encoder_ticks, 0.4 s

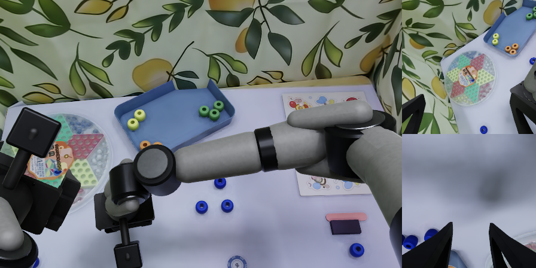R joints -57 6 -85 -100 -42 -3 -81, 293 147 87, 9 -4 -100, -6 100 -4, 39. L joints -145 106 -126 -141 74 44 9, 282 239 368, 80 -2 -59, -34 -83 -43, 89. Camera 12 48 827, 53 -7 -85, -13 -99 0
1399,2120,1081,910,1569,2012,1125,39,396,3249,615,444,2888,2554,2152,89

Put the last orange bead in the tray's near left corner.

1413,2036,1040,910,1589,2113,1111,40,396,3249,615,444,2888,2554,2152,89
